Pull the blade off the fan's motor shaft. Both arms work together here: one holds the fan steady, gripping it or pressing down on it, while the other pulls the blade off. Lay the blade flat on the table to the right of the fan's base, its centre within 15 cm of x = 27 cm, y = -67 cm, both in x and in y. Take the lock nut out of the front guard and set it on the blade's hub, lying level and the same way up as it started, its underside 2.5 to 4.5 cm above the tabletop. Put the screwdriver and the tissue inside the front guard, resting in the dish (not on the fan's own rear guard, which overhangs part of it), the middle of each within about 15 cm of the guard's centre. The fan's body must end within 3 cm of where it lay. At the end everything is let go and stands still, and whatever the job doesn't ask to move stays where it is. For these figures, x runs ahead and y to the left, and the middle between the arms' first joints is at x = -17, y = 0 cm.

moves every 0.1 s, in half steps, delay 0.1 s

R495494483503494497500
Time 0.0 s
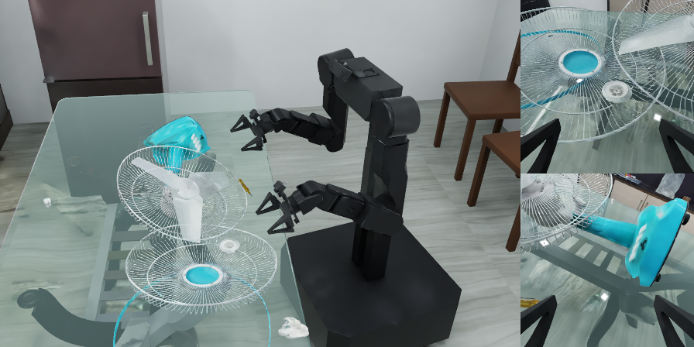C534 R475768698412534468458472586099e568791757 L499773583414539468466502594099e606795610

R490486469506490496500
R480466444507482498500 L493502502503498499495
R478466432508478495500 L486502503503494497495
R477470445510480497500 L483500505503494497500
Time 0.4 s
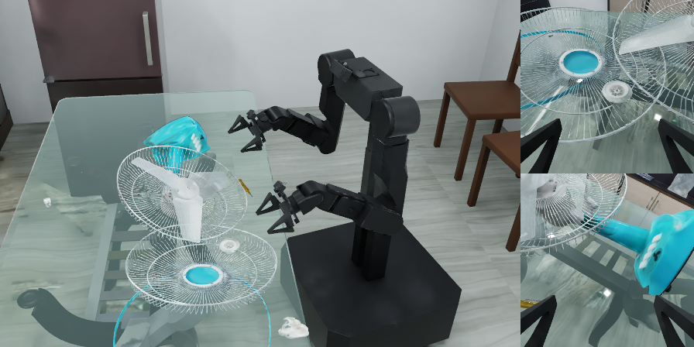C534 R473765688417541462448470580099e557791753 L499773582415540465463503593095e605795611

R477474447510482495500 L473502516505496498492
R479478441513480492500 L471506511506494494492
R474472437510478495500 L467506514508496495500
R473472439511480493500 L466502513506494496489
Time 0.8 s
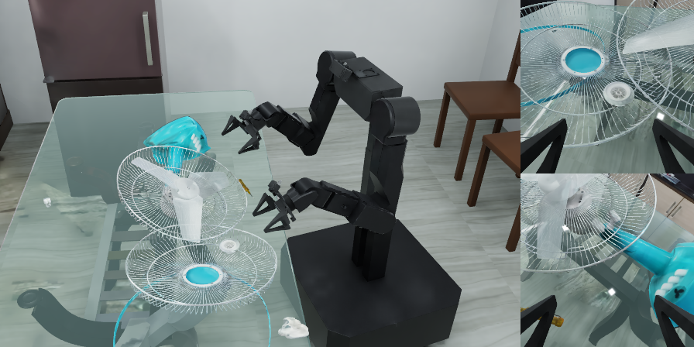C534 R469759676425548454436467570099e539788748 L495772583418543463459501591086e598796613

R475478440513482492500 L464508517507492492489
R475472434511480493500 L461508520509492493495
R476478432510480491500e412456472 L457506519508492495489e449492499
R475482427510478491500e413450471 L458508517507492492488e450490491
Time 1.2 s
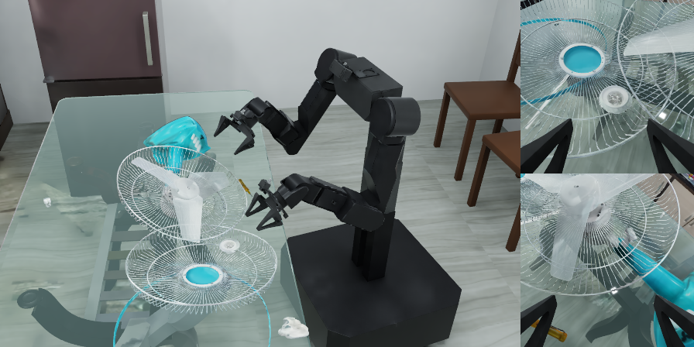C534 R465754664435557449425466557099e522782741 L489773584423549458452498587070e589795616

R475484434512480491500 L458508517504494489494
R469490438512482491500 L462510510507490492491
R473494428512478490500e425438473 L460512517509492493491
R478496432512480490500e426434480 L462514518508494490495e457486491
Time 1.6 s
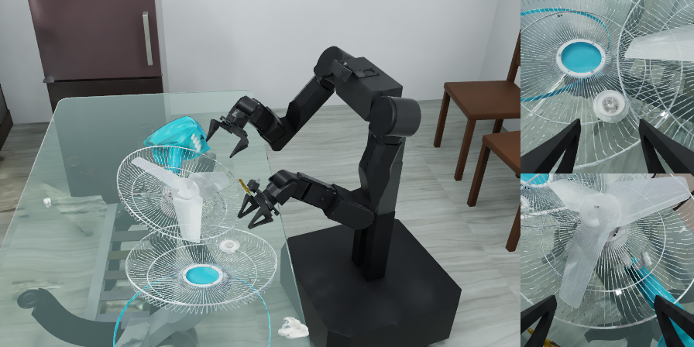C534 R461751648449565444414467540099e507771733 L482775585430556455445498583053e579793615

R470500442517492495500 L462514512507492492492e456484480
R462510446518502496500 L462516505503492491492
R474510448514502497500e459454466 L475520497502490488500
R482508438513508500500e461452454 L474524501506492489500
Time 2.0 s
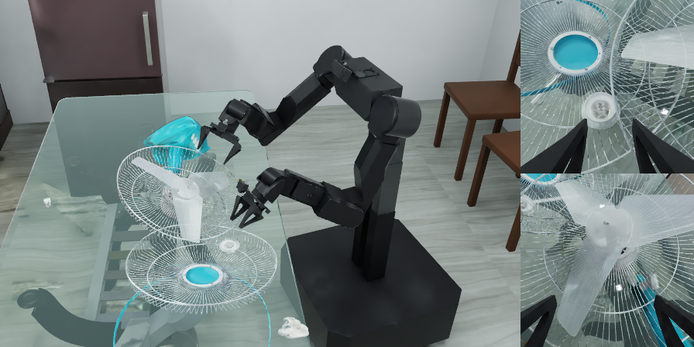C534 R456751639451571450413466536099e498763726 L478777585437560451439500579045e573791615

R473512446519518507500 L473526505509492493500e470486489
R478514454516514504500 L480522503506494494500e478488479
R493514449510508502500 L482518502501498492500
R481514465511514504500e481468463 L491520490501494492500
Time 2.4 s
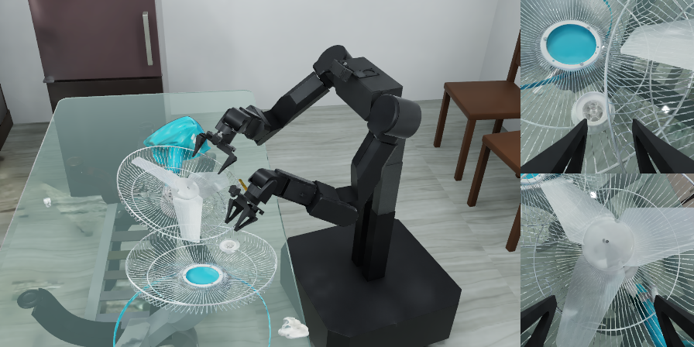C534 R451754630442573464420458543099e493756716 L474781586442565451435499576045e568789614

R484516467512512502500e480464467 L488516491500496494500
R487508472511508504500 L489512494501496496500e489490479
R492508476506506502500 L493510495e490490475
R494508481504504501500 L491508495498500495500
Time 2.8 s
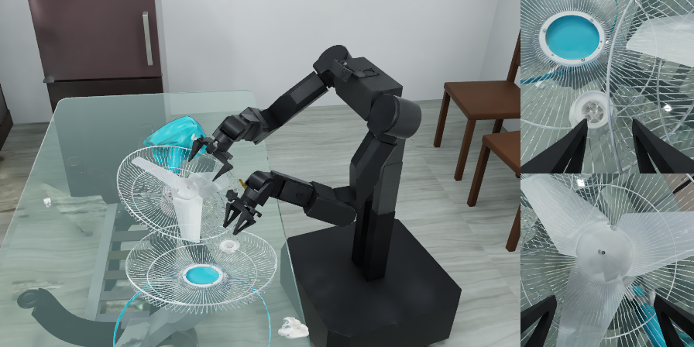C534 R449755625439574472423454544099e491752711 L472782585444566451433499574045e566788612

R493506485504504501500e490478488 L495510492
R491504484506504502500e488474487 L494508494501496496500
R490502486508504503500 L494508494
R492506487504506501500 L492508497501498496500e489490483
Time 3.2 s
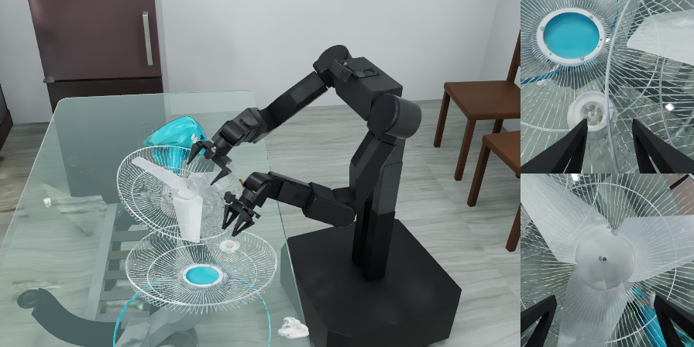C534 R447756623437574476425452546099e490750708 L472784584446568450432500573045e565787610

R497506484 L494508498e490490480
R498502489 L493504495497500497460
R498498495e492484499 L498504493499498497460
R497496497e492484499 L498502495499500497471
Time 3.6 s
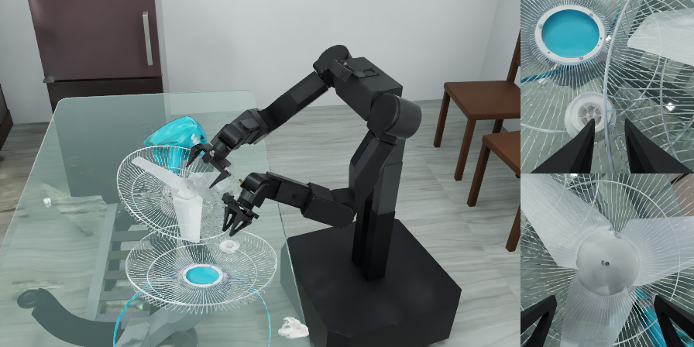C534 R447758621437574478426451547099e490749706 L471785584447569450431499572015e564786609

R496496501 L500502494498500499486
R495498502 L500502494498500499486
R495498502 L500504494499500497486
R495500502 L500502494
R497500503 L500504494
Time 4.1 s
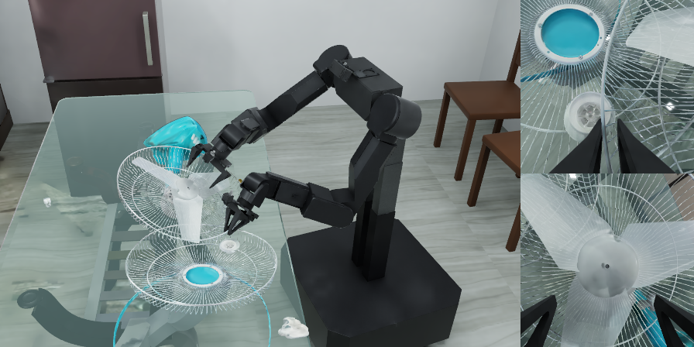C534 R448757620436574478426450546099e489747706 L471785584448569450431499572015e564786609

R497502503 L501504498
R497502503 L503506499
R497500503 L503504499
R499500504 L503504499
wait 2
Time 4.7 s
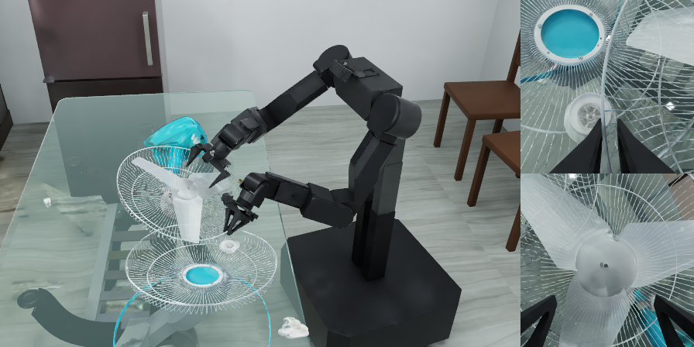C534 R447757621436574478426450546099e489747706 L471785584448569450431500572015e564786608

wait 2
R491518501
R482534504499502502500
R484538509
R485536507
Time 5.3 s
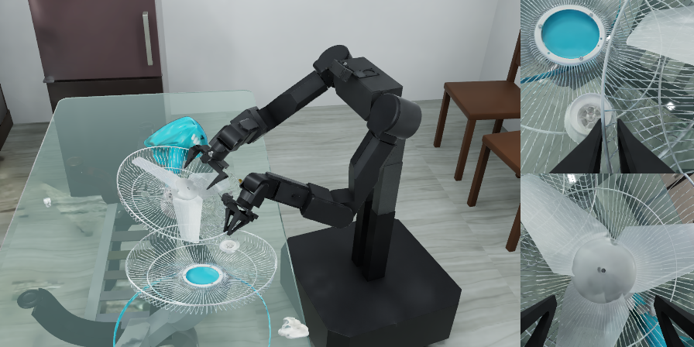C534 R444759620435573477427450547099e489747706 L471785584448569450431500572015e564786608

R485538501
R486542503
R493536502e499500502
R496532499e499498502
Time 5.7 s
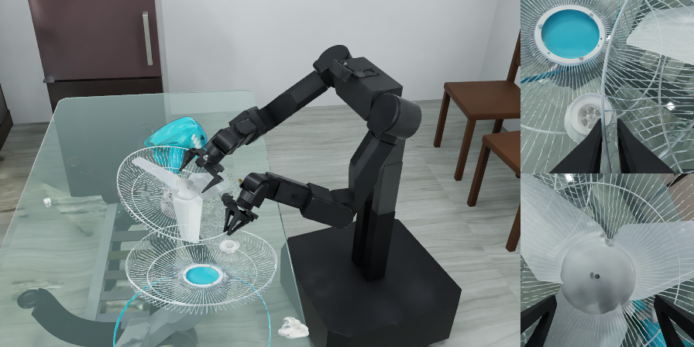C534 R441762620435572477428450548099e489747706 L471785584448569450431500572015e564786608

R494526500
R489520500
R490518498
R491518495
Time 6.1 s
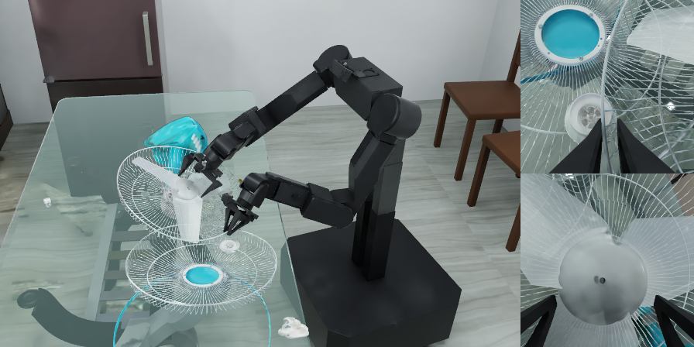C534 R439767620435573478428450547099e489747706 L471785584448569450431500572015e564786608

R496514492
R500512494
R501510496
R501512496
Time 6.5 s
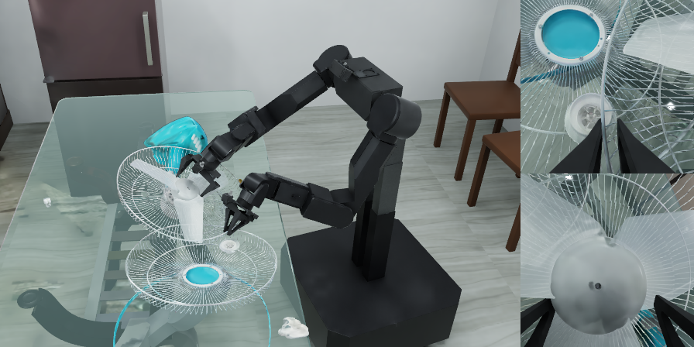C534 R438767620435572478428449547099e489747706 L471785584448569450431500572015e564786608

R501512496
R503510497
R503510497
R503510497
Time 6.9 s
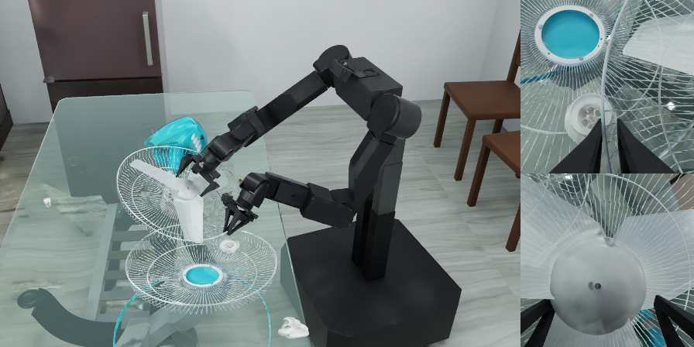C534 R438767620435572478428449547099e489746706 L471785584448569450431500572015e564786608

R503510497
R501510492
R500508489
R501510492501500498460
R503510492500500500460
R498504499499502502460
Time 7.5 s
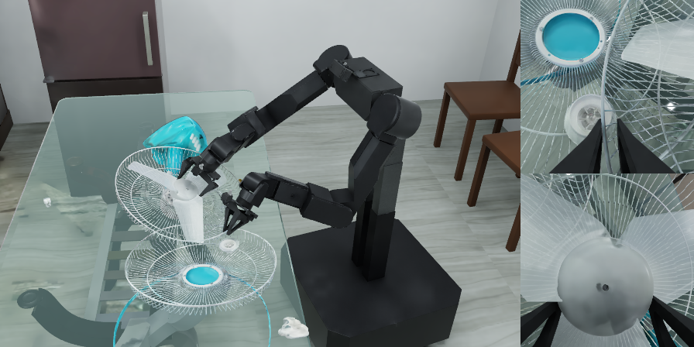C534 R438768619435573478427450547086e489746705 L470784584448569450431500572015e564786608

R500504500500502500460
R500504500500500500460
R500504500
R500504500
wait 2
R500492494
R502484488
R506482483
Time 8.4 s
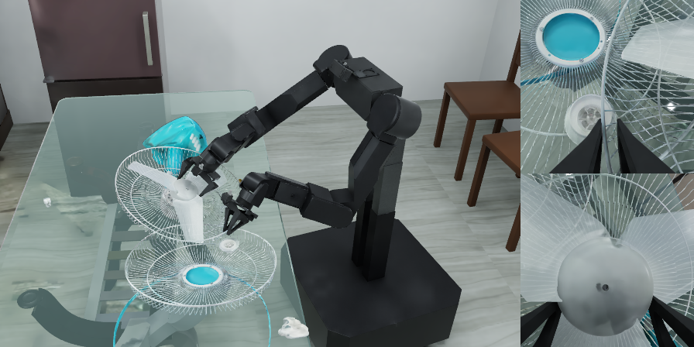C534 R438768619436573479427450547086e489746704 L470784583448569450431500572015e564786608

R508474477
R510468474
R512460468495498502490
R517452466494496504490
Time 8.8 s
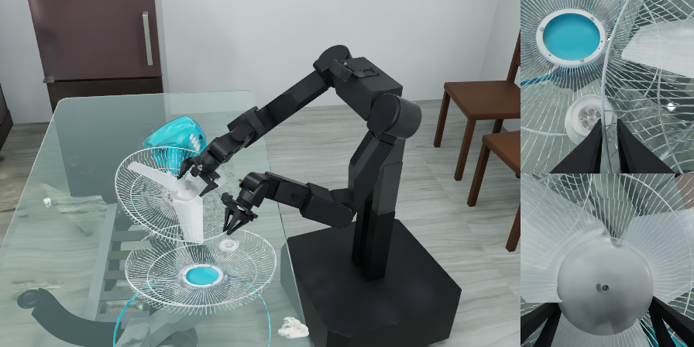C534 R438767618437575483428450547086e488744702 L471784583448569450431500572015e564786608

R520444463494494504490e490466481
R522436463494492506490e486460484
R522426463493490508490
R523418466491492507490
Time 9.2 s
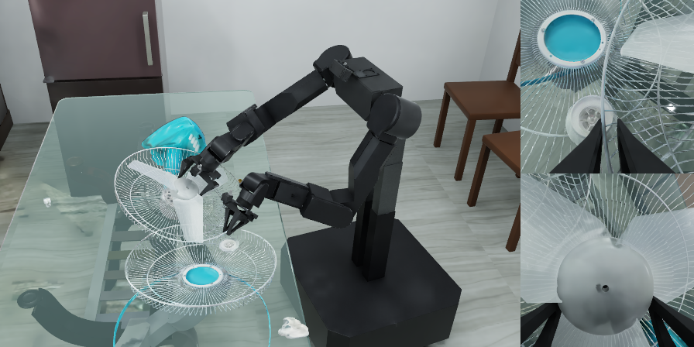C534 R440763617436575484428449547086e487740700 L470784583447568449431500572015e564786608

R522414470492494505490
R520404469492492505490
R516402474491492507490e484446492
R514432479492494505490e487460495
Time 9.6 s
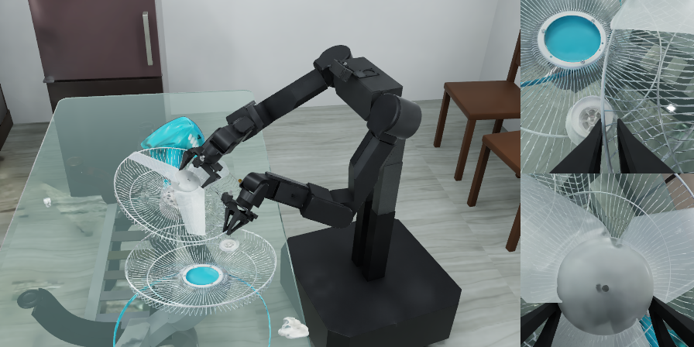C534 R442751614436574481428450548086e486735699 L470784583447568449431500572014e564786608

R510460489495494507490
R512484491
R511488493
R511488493
R511488493
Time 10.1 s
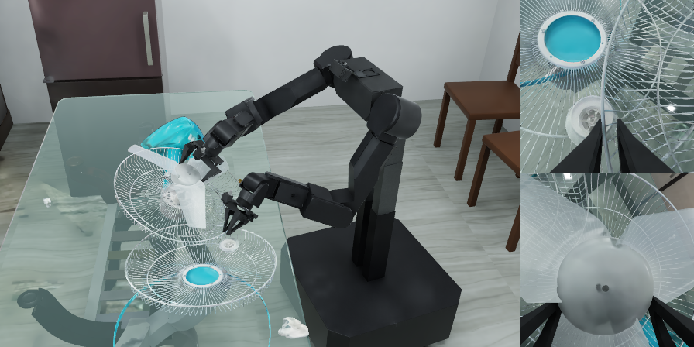C534 R442749613435573480428450547086e485732699 L470784583447568449431500572014e564786608

R508490495
R505492498
R503494499
R500496500
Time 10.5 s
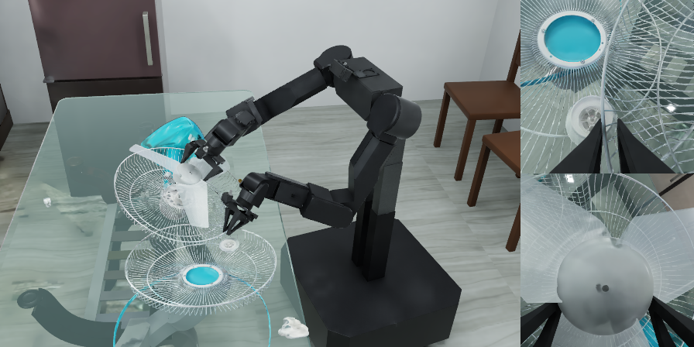C534 R443748612435573478427450547086e485732700 L470784583447568449431500572014e564786608

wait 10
R497486520499502496490 L500500500500500500515
R496472539496504492490 L500500500500500500515
R492458557492506493490 L498498499499498502526
R493452561491506490490e478462562 L495490492501496504516
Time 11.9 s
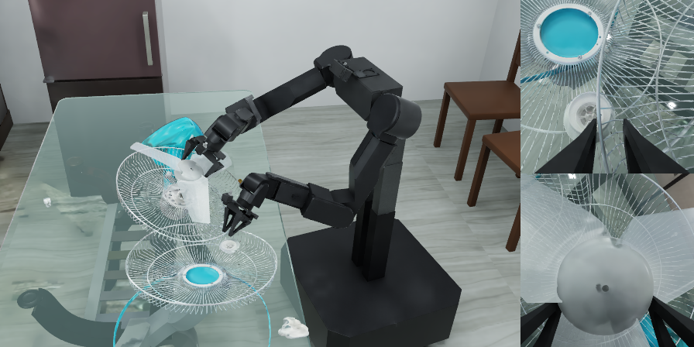C534 R444744620441578478425457550086e482728706 L471785584448569450432501573037e564786608

R495450560491504490490e472430571 L495490492501498503508e495494485
R490460539 L498494495e497494484
R496474539499502497490 L498496493
R507488545496502488490e492464552 L500496489
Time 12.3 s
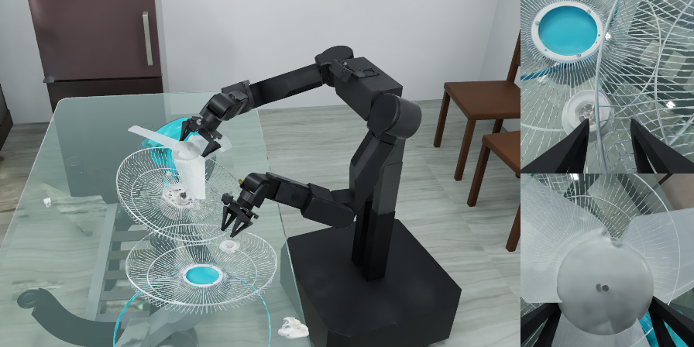C534 R444737629446581476423465553086e479720718 L471785585448569450431500573041e564786607

R497472567496502492490 L499496491
R484470556 L500498494
R496484547494504494490e499468551 L504492499500502500500
R508488550492502487490e501468556 L511484504500506500500
